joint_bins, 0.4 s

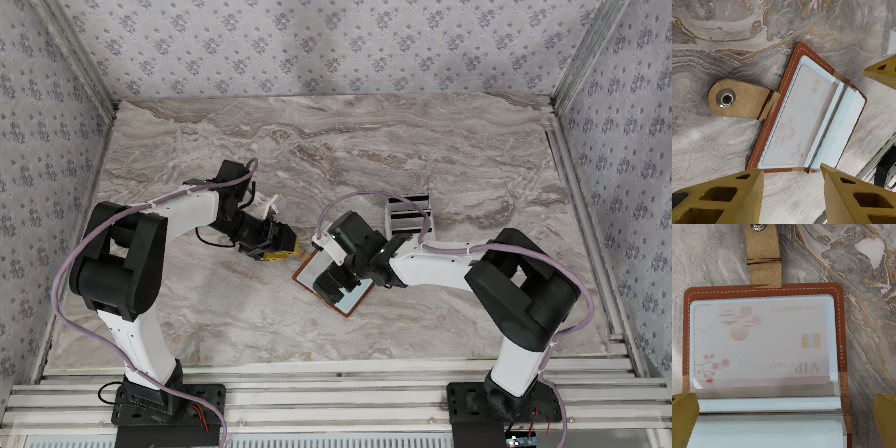R joints 48 100 51 -10 -1 -2, 263 -7 33, 32 39 -86, 78 -63 0, 91. L joints -19 106 61 -37 44 -13, 288 95 60, -11 -69 -71, -8 -71 70, 29. Camera -166 -7 970, 50 0 -87, 0 -100 -1

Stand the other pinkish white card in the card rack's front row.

130 130 129 129 129 128 250 128 128 128 128 128 128 76
